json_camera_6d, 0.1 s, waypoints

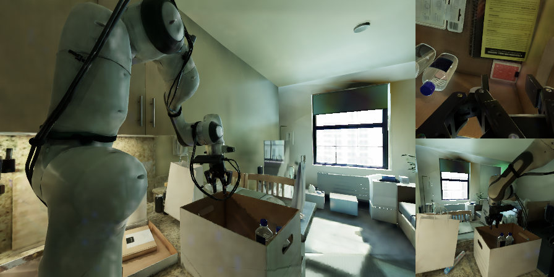R 54 240 762, 10 100 0, -83 8 55, 48. Camera 541, -1 -100 1
{"arm": {"position": [0.054, 0.240, 0.762], "rotation": [-0.549, 0.054, -0.834, -0.830, 0.080, 0.552], "gripper": 0.048}}

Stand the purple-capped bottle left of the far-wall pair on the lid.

{"arm": {"position": [0.143, 0.262, 0.756], "rotation": [-0.602, 0.117, -0.790, -0.791, 0.047, 0.609], "gripper": 0.048}}
